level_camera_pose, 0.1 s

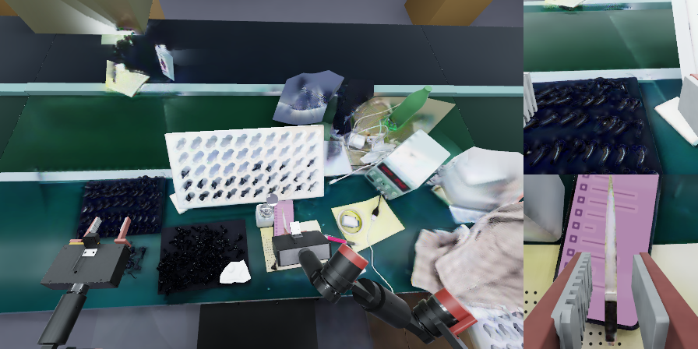R 124 710 92, -7 88 48, 99 0 14, 19. L -377 606 97, -3 37 93, 100 3 2, 70. Base. Head 0 54. Camera 784, 4 93 38, 100 -5 0
R531677273493588548599500514019 L406651274497537593600503502070 B500500500 E500500

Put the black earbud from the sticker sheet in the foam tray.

R530677272493588546599501512020 E500499
